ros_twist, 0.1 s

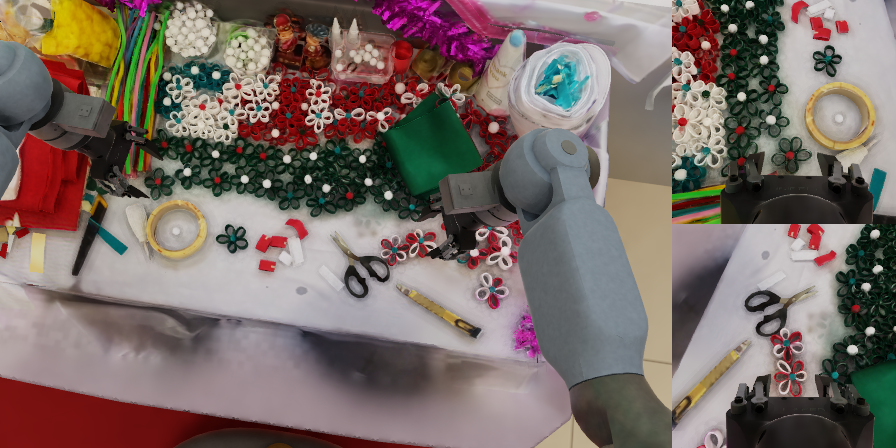R 531 -202 39, -10 32 -94, 95 31 1, 53. L 566 235 39, -4 -34 -94, -99 12 0, 64. Camera 289 -96 1029, 24 3 -97, 14 -99 0

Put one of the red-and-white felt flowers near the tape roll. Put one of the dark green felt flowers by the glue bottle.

right_twist: {linear: {x: -0.015, y: 0.027, z: -0.020}, angular: {x: 0.02, y: 0.02, z: -0.01}}
right_gripper: {position: 0.052}
left_twist: {linear: {x: -0.007, y: -0.008, z: -0.012}, angular: {x: 0.00, y: 0.00, z: 0.00}}
left_gripper: {position: 0.064}
